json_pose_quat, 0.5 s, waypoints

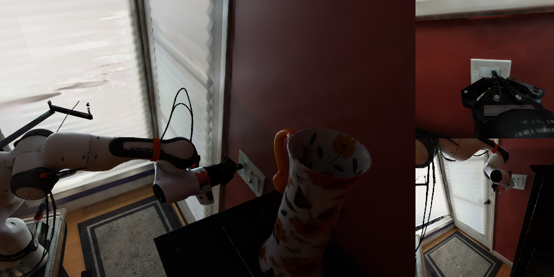R 874 -56 440, 92 34 -19, 17 7 98, 0. Camera 551 -798 1178, 20 77 -60, 97 -25 1
{"arm": {"position": [0.874, -0.056, 0.440], "rotation": [0.366, 0.438, 0.634, 0.523], "gripper": 0.000}}

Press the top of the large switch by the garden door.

{"arm": {"position": [0.877, -0.055, 0.440], "rotation": [0.365, 0.438, 0.634, 0.522]}}
